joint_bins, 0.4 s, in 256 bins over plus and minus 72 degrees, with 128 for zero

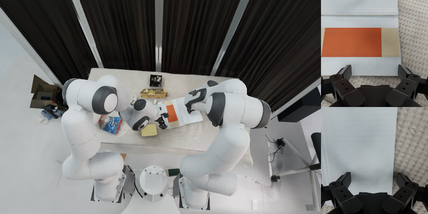R joints -20 21 15 -141 2 159 -71, 462 -263 12, -4 11 -99, 31 -94 -12, 85. L joints 9 27 -34 -154 23 194 -16, 371 -47 29, 14 -41 -90, -95 -32 0, 85. Camera -122 -34 1190, 45 1 -89, 7 -100 2

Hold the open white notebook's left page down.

128 128 128 128 128 128 128 254 127 128 128 128 128 128 128 134
